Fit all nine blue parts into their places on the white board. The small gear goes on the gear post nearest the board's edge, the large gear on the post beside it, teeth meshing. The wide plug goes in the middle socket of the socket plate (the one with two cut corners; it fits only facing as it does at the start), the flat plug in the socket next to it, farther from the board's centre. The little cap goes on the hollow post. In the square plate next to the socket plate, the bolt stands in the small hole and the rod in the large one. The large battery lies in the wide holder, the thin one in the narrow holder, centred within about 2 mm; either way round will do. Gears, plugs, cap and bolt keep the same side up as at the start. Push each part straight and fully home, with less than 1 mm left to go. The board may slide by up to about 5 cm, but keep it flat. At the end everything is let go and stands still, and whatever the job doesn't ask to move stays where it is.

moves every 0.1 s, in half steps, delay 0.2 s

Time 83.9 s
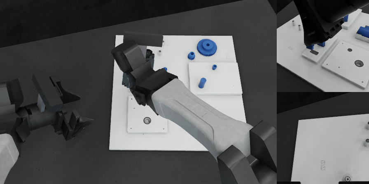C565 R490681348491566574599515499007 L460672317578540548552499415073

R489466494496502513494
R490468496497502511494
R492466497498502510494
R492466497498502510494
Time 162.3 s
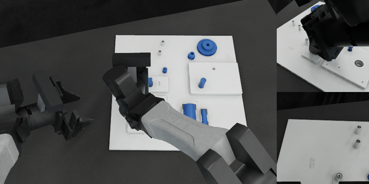C565 R492688348505550587600495497007 L460672317578540548552499415073

R500500500508498506494
R500502500506498506494
R503502500504498504494
hold
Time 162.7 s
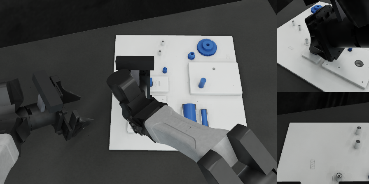C565 R492688347503546589600499497007 L460672317578540548552499415073

hold
hold
R497476503504498504519
R494452503507500507519
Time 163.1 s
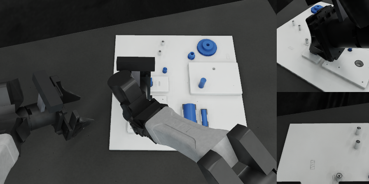C565 R492688347502546589600500497007 L460672317578540548552499415073

R493422507513500510517
R508390511520506509500
R511370512521508510500
R510352513527508513500
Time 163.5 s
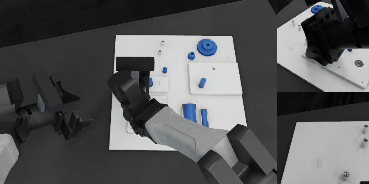C565 R490688347498547588600503501026 L460672317578540548552499415073

R532354508521506510500
R557364501517504506500
R586388489507504499506
R613416485500504492506
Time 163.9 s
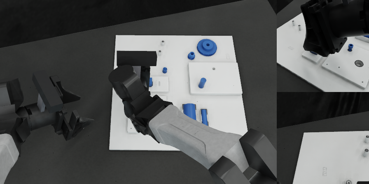C565 R489678347492544589599509504025 L460672317578540548552499415073

R611438488497504486500
R613452482495502483500
R609454475493498481500
R609454469492496480500
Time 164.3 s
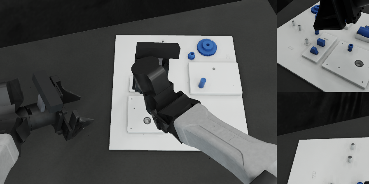C565 R499670344488547588599513506031 L460672317578540548552499415073

R614454471490494479505
R616460471489492477505
R612470469488492476500
R614482465486490474500
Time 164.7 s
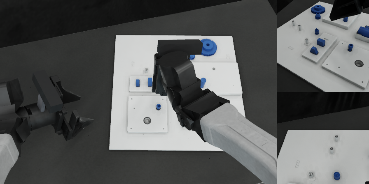C565 R511668340485555582599512510034 L460672317578540548552499415073

R611488462483488474500
R602488462486490474500
R593486466488490476500
R580486470492492477500
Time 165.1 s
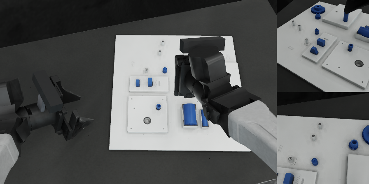C565 R524669337483564574598510515036 L460672317578540548552499415073

R571484476493492479500
R568482481498494480500
R561478485500496480500
R555474494505498482500
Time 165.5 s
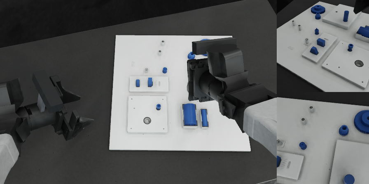C565 R531672333480572566598509520036 L460672317578540548552499415073

R552474499506498480500
R554474504507500482500
R554476507509500480500
R554476509509500480500
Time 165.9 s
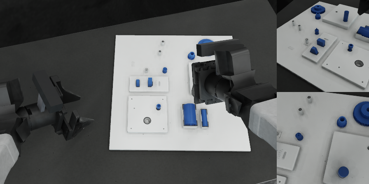C565 R534674331478575562597510523036 L460672317578540548552499415073

R548476509509502480500
R544476508509502480500
R539474509509504480500
R538474511510504482500
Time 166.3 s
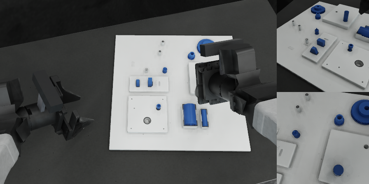C565 R536674331477576561597509524036 L460672317578540548552499415073

R539472512510504482500
R538472513510504482500
R537472512512506483500
R529470513512506486500
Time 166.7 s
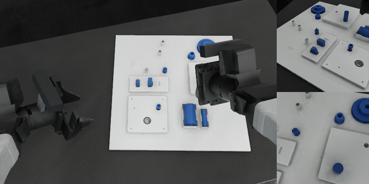C565 R537675330478577560596508525036 L460672317578540548552499415073

R522470515512508489500
R515474513510506493500
R510482510506504497500
R504494504
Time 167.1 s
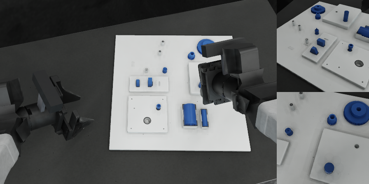C565 R540673331482576562597502525036 L460672317578540548552499415073

hold
R499504499
R497504497
R497504497
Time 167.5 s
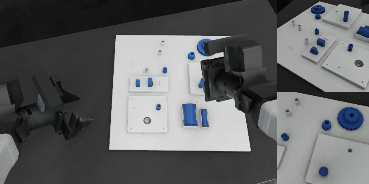C565 R541671332484575564597500523036 L460672317578540548552499415073

R497504497
R497504497
R497504497
R497504497
R497504497
R497504497
R497504497
R500504497
R500504497
R500504497
R500504497
R500504497
R500504497
R501504499
R501504499
R500504497
R500504497
R500504497
R500504497
R500504497
R500504497
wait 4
R497504511
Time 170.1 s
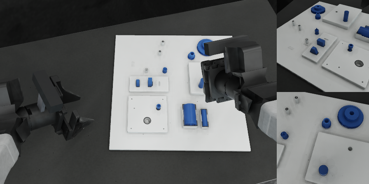C565 R541671332484575564597501523036 L460672317578540548552499415073

R495510521
R494518537
R491526551
R488534565
R486528569507502502500
R486516566511502503500
R488510562513502502500
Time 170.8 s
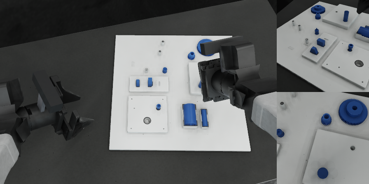C565 R541678334485578560597501523036 L460672317578540548552499415073

R488506559513500502500
R489504555513502502500
R491506548511502503500
R491506542510500502500
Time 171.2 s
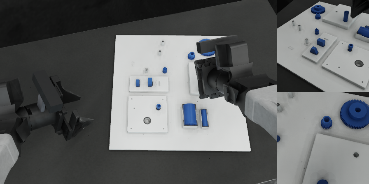C565 R540682338485578561597501523036 L460672317578540548552499415073

R492508541510500502500
R492510538510500502500
R492512538508502500500
R494512534507502502500
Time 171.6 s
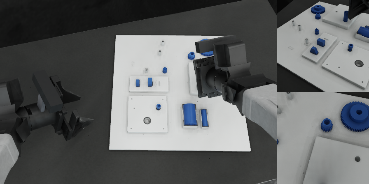C565 R540683340485577562597501523036 L460672317578540548552499415073

R495512530506502500500
R494508528507500502500
R495506527507500502500
R495506527506500500500
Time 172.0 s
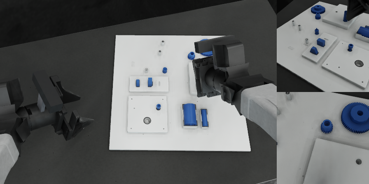C565 R539684341485577562597501523036 L460672317578540548552499415073

R495508524
R497508523
R495504521
R497494520506502500500
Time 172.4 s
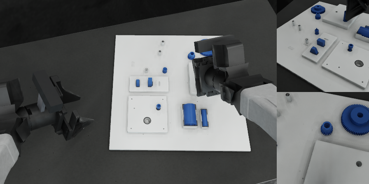C565 R539685341484576563597501523036 L460672317578540548552499415073

R497486517507502502500
R498488513506500500500
R499494504
hold
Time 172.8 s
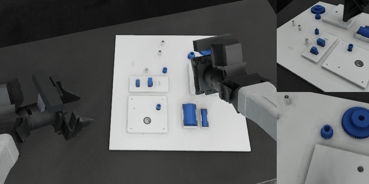C565 R539685344484575564597501523036 L460672317578540548552499415073

hold
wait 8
R501500499500500500481
R500500500500500500481
R500500500500500500493
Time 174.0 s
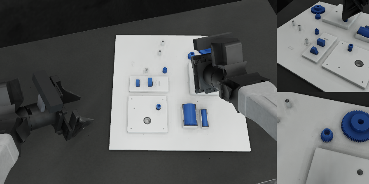C565 R538685344484575565597501523030 L460672317578540548552499415073

hold
R499500499500500500484
R499500499500500500484
R497500500500500500488
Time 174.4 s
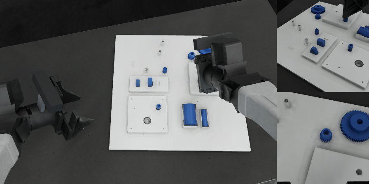C565 R539685344485575565597500523014 L460672317578540548552499415073

R500500500500500500488
R500500500500500500488
R499480501504500501490
R499460504508500503490
R498434507515500505490
R497408508521500505490
R497390508525500506490
R497386508527500508490
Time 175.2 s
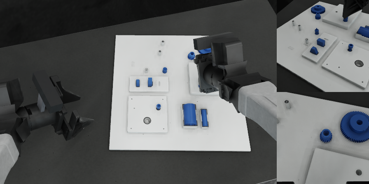C565 R539683345484574566597500523013 L460672317578540548552499415073

R482404495518496505490
R464426480507490502490
R444446462497484497490
R429458446489478494490
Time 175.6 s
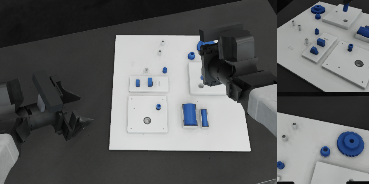C565 R538671346482567572597500523013 L460672317578540548552499415073

R443466450489482494490
R449476447486482491490
R449488444485480490490
R450494445483480488490
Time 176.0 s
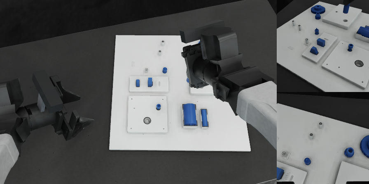C565 R526667340476570567594500533013 L460672317578540548552499415073

R442504442480478488490
R439516440478476485490
R446528444476478487490
R447544443473476484490
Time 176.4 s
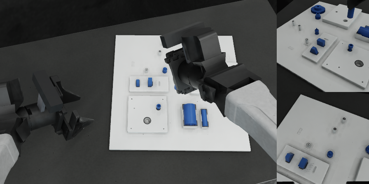C565 R516664334472574561591500542013 L460672317578540548552499415073

R447550440472476483490
R461540451478480485490
R465538453480482488490
R470538457485484490490
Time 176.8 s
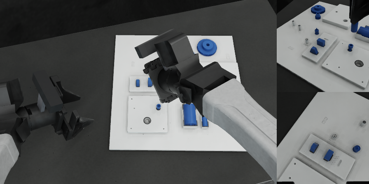C565 R506668327470581550585499552013 L460672317578540548552499415073

R479530470487488493490
R482534476492492494490
R482536476493494496490
R485530481496496496490
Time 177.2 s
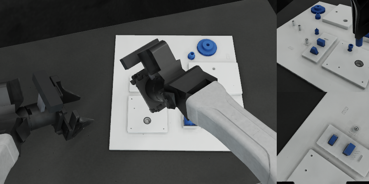C565 R501673322470585543582500557013 L460672317578540548552499415073

R489538483
R492546486
R495548489
R497548489
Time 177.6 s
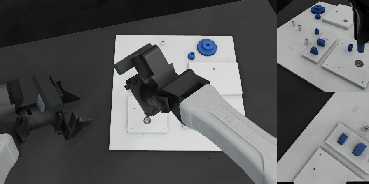C565 R498674320469586541580500560013 L460672317578540548552499415073

R497546491
R499542493
R499542496
R501542496
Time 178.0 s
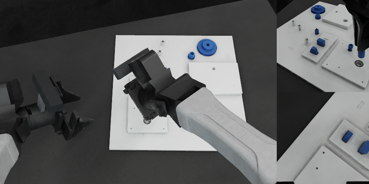C565 R497677319469586540580500560013 L460672317578540548552499415073

R501540496
R501538496
R501532496
R502530493
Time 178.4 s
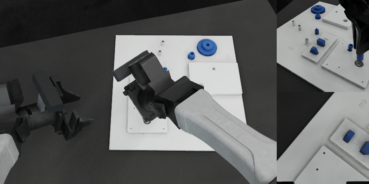C565 R497679319469586540580500560013 L460672317578540548552499415073

R503528492
R503528492
R504528493
R503522494
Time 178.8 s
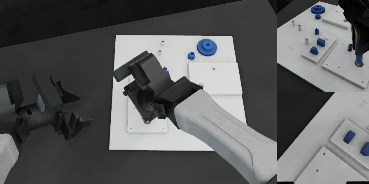C565 R497680319469586541580500560013 L460672317578540548552499415073

R503514497
R501506501
hold
hold
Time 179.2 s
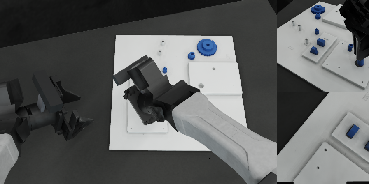C565 R497683318470587539580500560013 L460672317578540548552499415073

hold
hold
hold
R503504500501500504490
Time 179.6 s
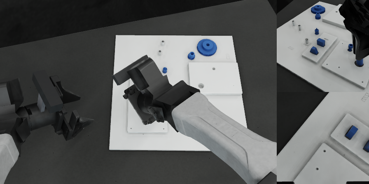C565 R497683318470587540581500559013 L460672317578540548552499415073

R503506500503500506490
R501504501503500506490
R501498501
R500498503
R497498503
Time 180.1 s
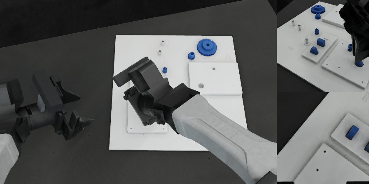C565 R497685318470586541581500559013 L460672317578540548552499415073

R499498501508500509490
R500496500515498513490
R501496499520498517490
R501496499520498517490
R501496499518498516490
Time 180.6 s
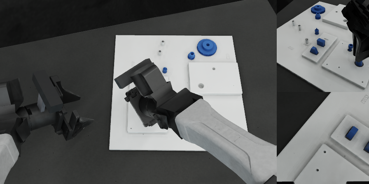C565 R497685318467583545581500559013 L460672317578540548552499415073

R501494499518498516490
R503494497517498514490
R503494497517498514490
R501498499510498510490
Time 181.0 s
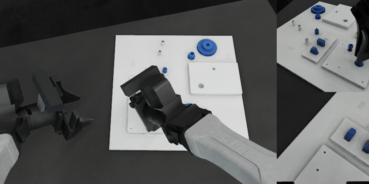C565 R498685317461575553581500559013 L460672317578540548552499415073

R501500499503498503490
R500502500
R500504500496498499490
R501504499
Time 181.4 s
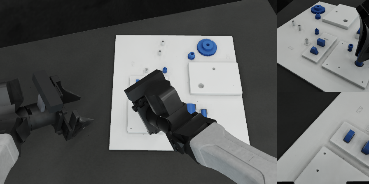C565 R498685317458571557581500559013 L460672317578540548552499415073

R501504499
R500504500
R500504500
R501504499
R500504500
R500504500
R501504499
R501504499
hold
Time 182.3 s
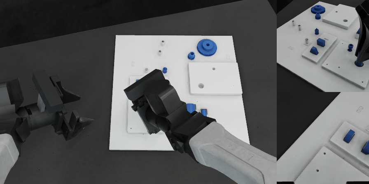C565 R498685317458572556581500559013 L460672317578540548552499415073

hold
R501504499
hold
hold
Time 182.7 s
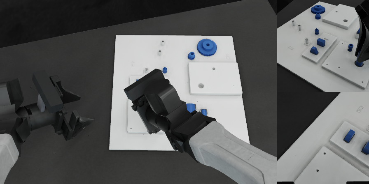C565 R498685317458572556581501559013 L460672317578540548552499415073

hold
R500500500500500500520
R500496500501500501520
R499480501506500503519
R494450506510500507500
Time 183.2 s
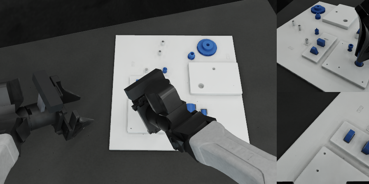C565 R498686317458572555580501559023 L460672317578540548552499415073

R493420507517500512500
R493396510521500516500
R491376511527500519500
R491364511529500522500
